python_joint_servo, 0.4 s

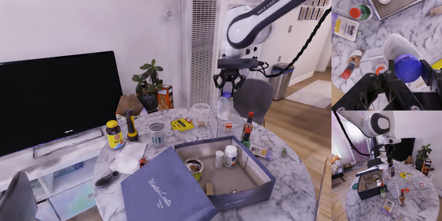R joints -13 4 3 -119 -2 125 50, 559 -107 316, 1 -3 -100, 86 51 -1, 41. Camera 249 586 600, 65 -61 -45, -70 -71 -5
arm.servo_j([-0.228, 0.073, 0.049, -2.072, -0.033, 2.184, 0.867])
arm.gripper.move(0.041)

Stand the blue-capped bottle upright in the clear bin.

arm.servo_j([-0.297, 0.208, 0.001, -1.859, 0.010, 2.096, 0.791])
arm.gripper.move(0.001)
